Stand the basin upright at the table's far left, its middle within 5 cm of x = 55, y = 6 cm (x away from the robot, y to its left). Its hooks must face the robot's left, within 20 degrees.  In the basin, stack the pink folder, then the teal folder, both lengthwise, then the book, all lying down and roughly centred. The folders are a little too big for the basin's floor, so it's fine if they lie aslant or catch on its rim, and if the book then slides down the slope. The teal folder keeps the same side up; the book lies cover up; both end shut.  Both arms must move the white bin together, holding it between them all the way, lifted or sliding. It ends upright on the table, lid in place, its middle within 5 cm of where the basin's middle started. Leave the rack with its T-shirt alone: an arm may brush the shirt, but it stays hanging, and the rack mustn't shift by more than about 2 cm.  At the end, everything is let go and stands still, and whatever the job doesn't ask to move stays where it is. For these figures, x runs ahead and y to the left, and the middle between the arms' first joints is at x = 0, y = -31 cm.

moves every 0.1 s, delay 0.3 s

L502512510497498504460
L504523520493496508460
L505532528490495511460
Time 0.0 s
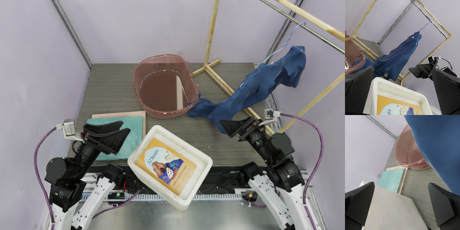C560 R550662340451504587562572531089 L457634322556468576547436439089

L506540535488494514460
L505544535487494516460
L503540532489494515469
L501539530489494515489
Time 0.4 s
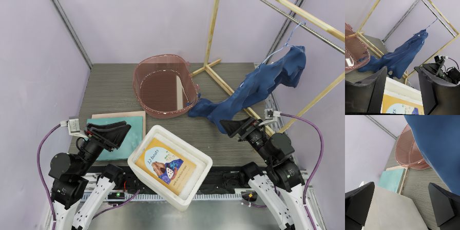C560 R550662340451504587562572531089 L458638326556476579552435444039

L502539529489495516500
L500536527491495515500
L499538528490495516500
L498540528490495516500
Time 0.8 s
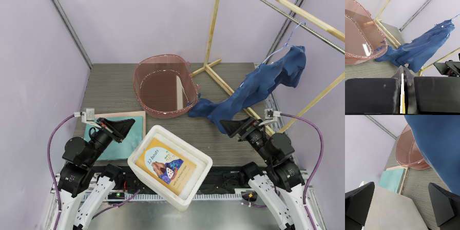C560 R550662340451504587562572531089 L459650336554495584563436456000

L497535525492495515500
L496538525491495516500
L495539524491495516500
L494536522493496515500
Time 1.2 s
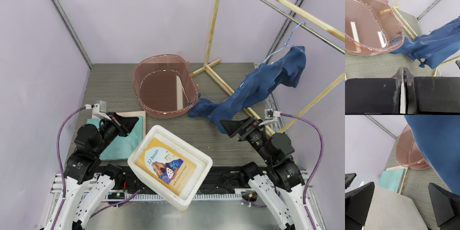C560 R550662340451504587562572531089 L460661344550513586573441466000

L493539522492496516500
L492540520492496516500
L493536518493496515500
L492539518493496516500
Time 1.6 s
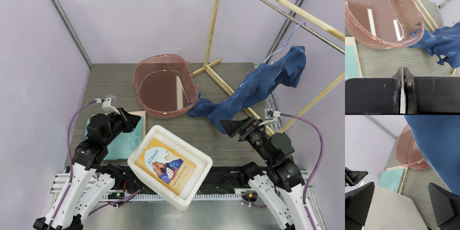C560 R550662340451504587562572531089 L460672351544530585582448476000

L492540517493496516500
L493535515494497515500
L496535516494498515500
L498534517494497516500
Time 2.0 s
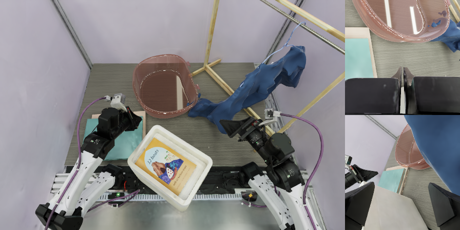C560 R550662340451504587562572531089 L458685357535547581590458485000

L499529516496498514500
L502531516496497515500
L503529517497496515500
L505528517498496515500
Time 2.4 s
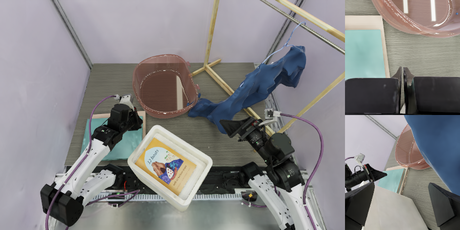C560 R550662340451504587562572531089 L458699360526562574595471491000

L506524516499496513500
L505513516502496510500
L506505515504496508500
L506500515505496506500
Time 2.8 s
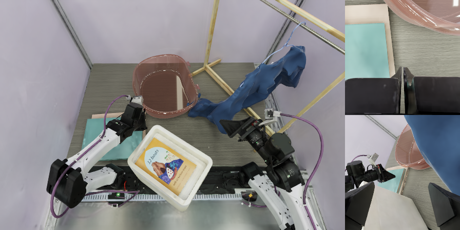C560 R550662340451504587562572531089 L460712363514574566599486494000

L507496515506497504500
L507493515507497503500
L507493514506497502500
L507493514506497502500
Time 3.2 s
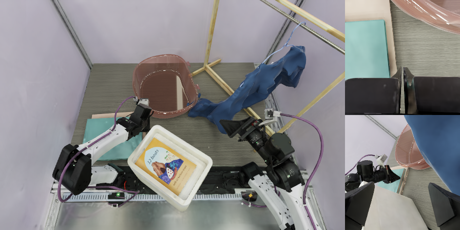C560 R550662340451504587562572531089 L461719364506577563600497495000

L507493514505497502500
L506492513505497501500
L506490511506497500500
L504488510506498499500
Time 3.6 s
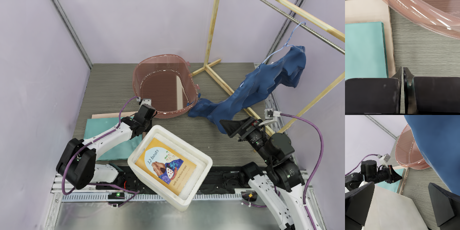C560 R550662340451504587562572531089 L462722365502578563600501495000

L504487509506498499500
L503488509506498499500
L503488509505498499500
L503488509505498499500
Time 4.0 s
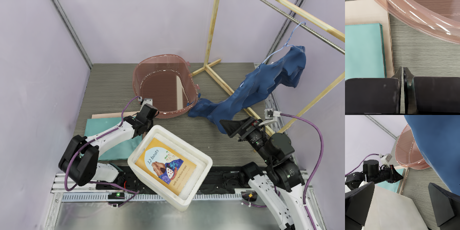C560 R550662340451504587562572531089 L463723366501578563600502496000

L504489508505499499500
L503492505504499499500
L501496502
L500497501
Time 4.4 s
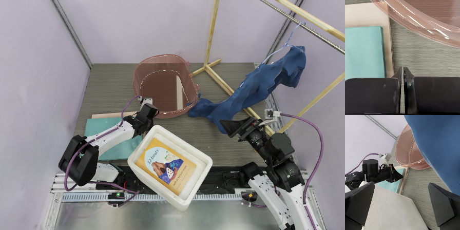C560 R550662340451504587562572531089 L463721367500576565600502497000

L499498500
L500498500
hold
hold
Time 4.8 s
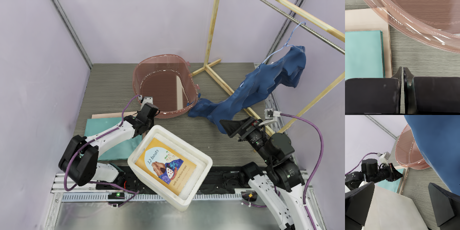C560 R550662340451504587562572531089 L464720368500575566600502498000

hold
hold
hold
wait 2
L500513499
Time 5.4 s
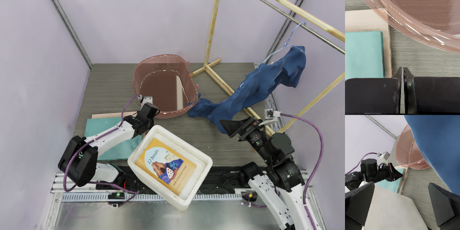C560 R550662340451504587562572531089 L464720369500574567600502498000

L500525499
L499531499
L497538496497500502500
L497533496497500502500
L498526497
L495521496
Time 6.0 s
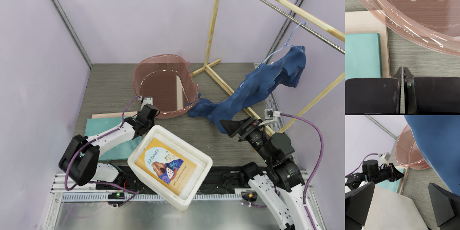C560 R550662340451504587562572531089 L464723369501573568600500498000

L493519495497500501500
L488518493496500502500
L485517491495500502500
L482517490494501502500
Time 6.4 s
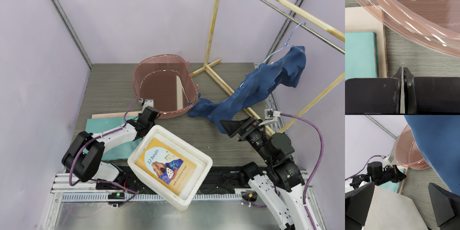C560 R550662340451504587562572531089 L465727370501573569600500498000

L481515489494501502500
L483511489495502502500
L484510488495502501500
L483510487494503502500
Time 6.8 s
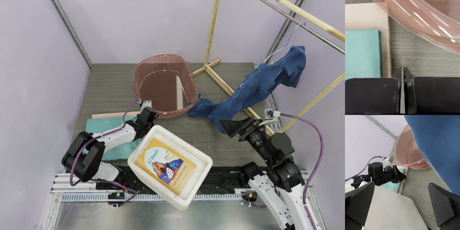C560 R550662340451504587562572531089 L462729370500573568600500500000

L482512486493503502500
L480513485493503502500
L478515483492503502500
L471515481491502503500
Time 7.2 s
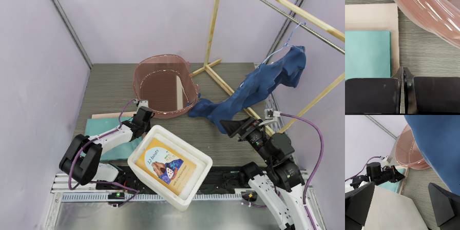C560 R550662340451504587562572531089 L458728370500573568600499501000

L469515480490502503500
L469516479490503504500
L472518478489503504500
L477519477489504503500
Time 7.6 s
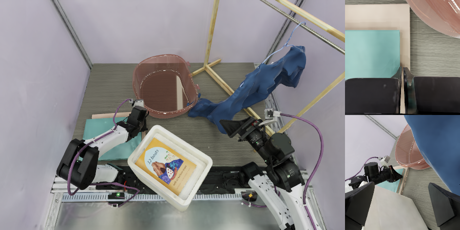C560 R550662340451504587562572531089 L453727369500574568600498502000

L480519478489504503500
L482519478489504503500
L484519478490504503500
L485519479490503503500
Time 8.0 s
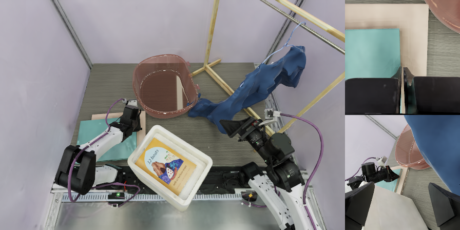C560 R550662340451504587562572531089 L446727369499575566600498504000

L484519479490503503500
L484519479490502503500
L487518480490503503500
L491518480491503503500
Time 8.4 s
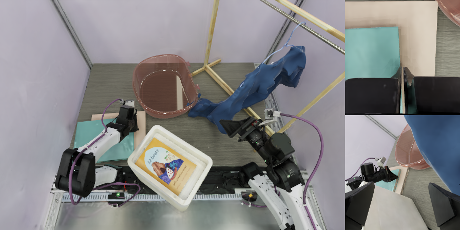C560 R550662340451504587562572531089 L442727368500576565600498503000

L494518481491503503500
L495518481492502502500
L495518482492502502500
L495518482492502502500
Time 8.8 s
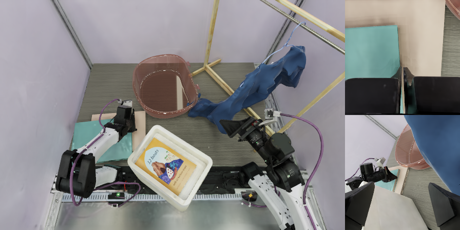C560 R550662340451504587562572531089 L440727367499577564600499503000

L495515484492502502500
L496510489494501502500
L498506494497500501500
L499504498
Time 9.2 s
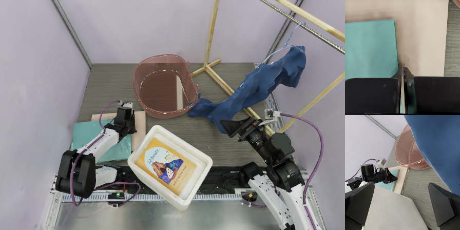C560 R550662340451504587562572531089 L440729365500579562600499502000

L500502499
hold
hold
hold
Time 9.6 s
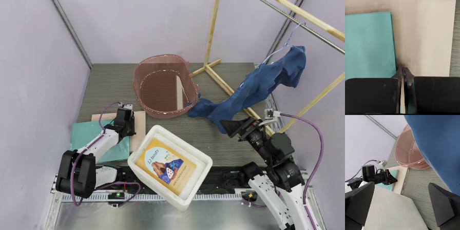C560 R550662340451504587562572531089 L439731363499581559600500501000

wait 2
L505486502500500500540
L510470503499500500540
L501455513498499501540
L491442525499498501540
L479450536500498500540
L472469536497498500534
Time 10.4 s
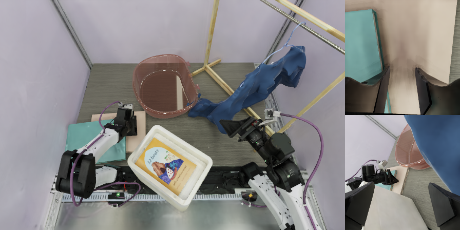C560 R550662340451504587562572531089 L439729362498583556600502501039

L472485533494501499512
L484489525496503498506
L486487530499505497500
L484487534501505497500
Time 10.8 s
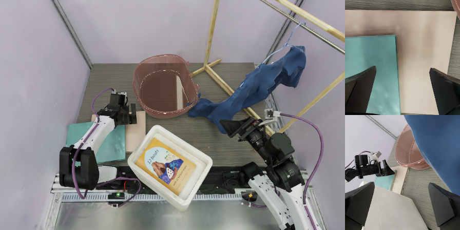C560 R550662340451504587562572531089 L432718371493584553600504507085

L478490542500504497500
L481490537502503497500
L481490536502503497500
L480488536503504497500
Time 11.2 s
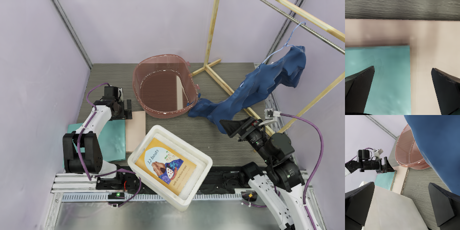C560 R550662340451504587562572531089 L424719377493589546600504507088

L475487542503503497500
L479488537503503498500
L483489531503504498500
L488489526503504498500
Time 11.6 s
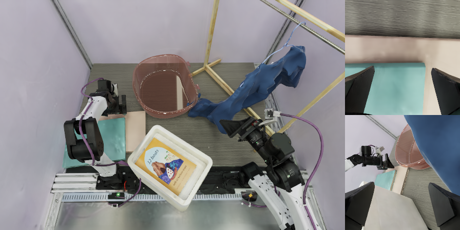C560 R550662340451504587562572531089 L416721385494591542600503507088

L488489526503504497500
L488489525504503497500
L490489522504503497500
L493488520504503498500
